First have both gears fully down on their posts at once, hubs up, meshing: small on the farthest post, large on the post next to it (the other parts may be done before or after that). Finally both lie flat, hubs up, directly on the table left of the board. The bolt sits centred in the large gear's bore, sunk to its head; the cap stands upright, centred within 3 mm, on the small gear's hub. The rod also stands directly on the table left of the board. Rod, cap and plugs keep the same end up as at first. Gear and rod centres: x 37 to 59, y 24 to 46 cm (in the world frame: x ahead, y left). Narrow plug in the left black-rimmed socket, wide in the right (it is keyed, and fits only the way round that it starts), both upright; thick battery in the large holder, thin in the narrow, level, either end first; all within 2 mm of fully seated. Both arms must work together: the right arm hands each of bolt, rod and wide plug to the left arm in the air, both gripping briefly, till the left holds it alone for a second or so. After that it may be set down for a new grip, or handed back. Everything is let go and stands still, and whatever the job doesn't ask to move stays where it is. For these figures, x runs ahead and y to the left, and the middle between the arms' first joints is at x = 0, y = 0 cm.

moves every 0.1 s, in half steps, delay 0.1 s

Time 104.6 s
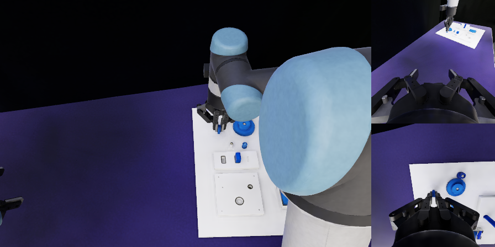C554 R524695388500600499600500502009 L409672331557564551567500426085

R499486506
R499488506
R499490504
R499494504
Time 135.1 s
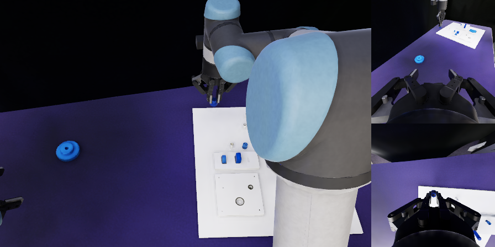C554 R516689409500600499599500513014 L409672331557564551567500426085

R267500494502480500490
R183504461502474500490
R252502463502480500490
R178508419500474500490
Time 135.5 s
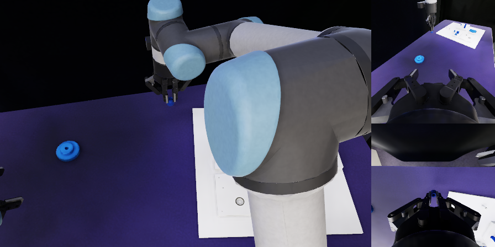C554 R485690409500600500597500523014 L409672331557564551567500426085

R249506428500480500490
R191512381500474500490
R263508400500480500490
R225514355502476500490
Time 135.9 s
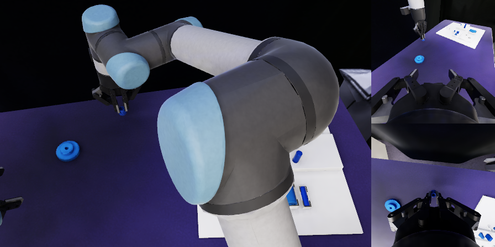C554 R451691399500600499595500532014 L409672331557564551567500426085

R293510383502482500490
R273514351502480500490
R333510385500486500490
R332510373500484500490
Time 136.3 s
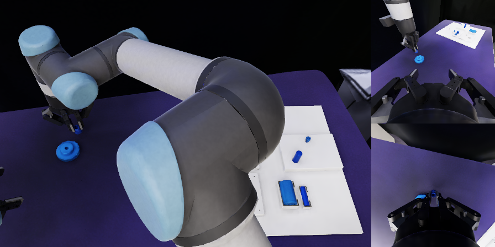C554 R423693384500600500592500540014 L409672331557564551567500426085

R363508389500488500490
R400506417500490500490
R433502446500494502490
R463500470
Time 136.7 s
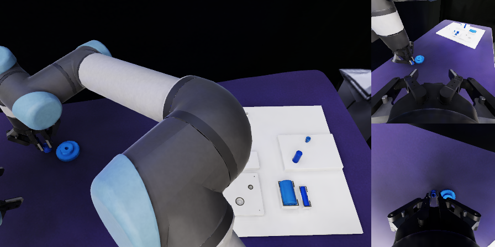C554 R407695371501600500589499545014 L409672331557564551567500426085

R478498485
R487496491
R493496496
R495496497
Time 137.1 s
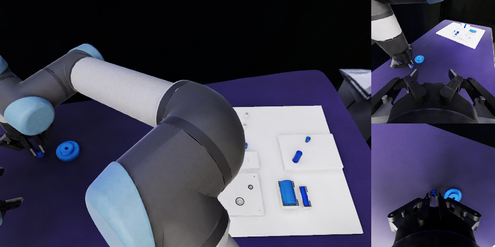C554 R404695368500600499589500546014 L409672331557564551567500426085

R496496499
hold
hold
hold
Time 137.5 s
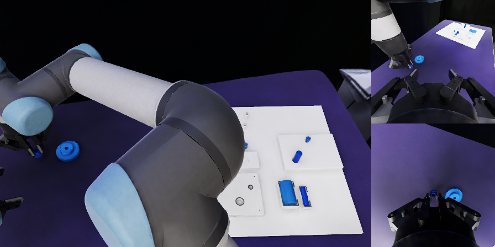C554 R403694368500600499589500546014 L409672331557564551567500426085

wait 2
R502508500
R502514500
R502518500
R502520500
R502518500
R502518500
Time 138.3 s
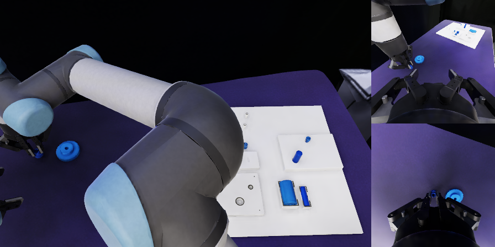C554 R403696368500600500589501546014 L409672331557564551567500426085

R504516501
R504514499
R504514499
R504512499
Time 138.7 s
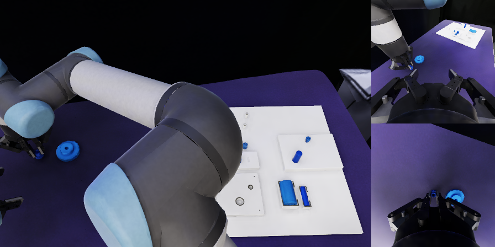C554 R403697368500600500589501546014 L409672331557564551567500426085

R504510499
R504508501500500498514
R502508500500500498513
R502506500500500498513
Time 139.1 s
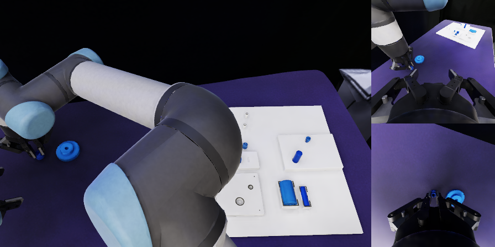C554 R403698368500600500589500546014 L409672331557564551567500426085

R502504500500500500513
R502504500500500500512
hold
hold
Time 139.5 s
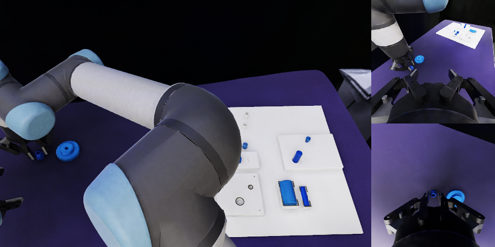C554 R403698368500600500589500546027 L409672331557564551567500426085

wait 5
R500486500
R500474500
R500470500500500500508
R500468500500500500508
R498472502502500500508
R497476504502500500508
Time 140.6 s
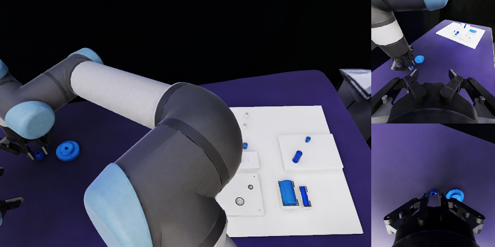C554 R403697368501600499589500546029 L409672331557564551567500426085

R495480503
R495482503
R495484503
R496484501
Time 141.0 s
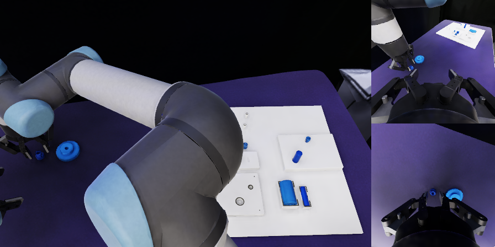C554 R403696368501600499589500546035 L409672331557564551567500426085

R496486501
R498488502
R498492500
hold
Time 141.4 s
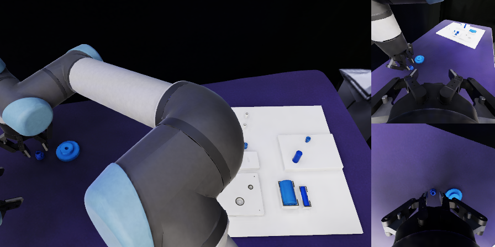C554 R403695368500600500589500546035 L409672331557564551567500426085

hold
hold
R500504498
R500504500
R500504500
R500504500
R500504500
R500504500
R500504500
R500504500
R500504500
R500504500
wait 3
R511500508
R537496528500504500500
